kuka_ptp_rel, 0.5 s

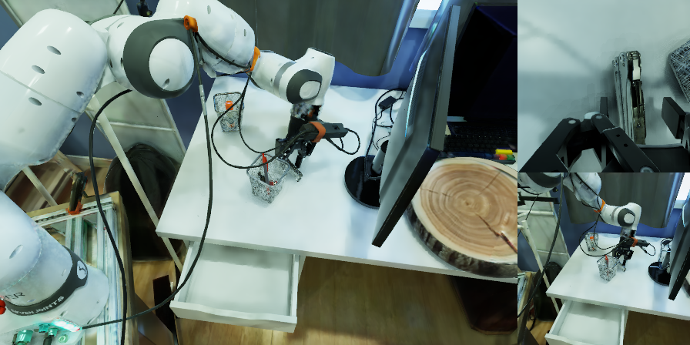R joints 35 60 -16 -73 8 112 -77, 597 229 29, -28 -24 -93, -95 -9 31, 55. Camera 303 -320 764, 20 59 -78, 95 -33 0

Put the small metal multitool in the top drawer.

PTP_REL {A1 -0.01, A2 -0.25, A3 0.17, A4 -0.56, A5 -0.32, A6 0.56, A7 0.19}
GRIP(54.8)
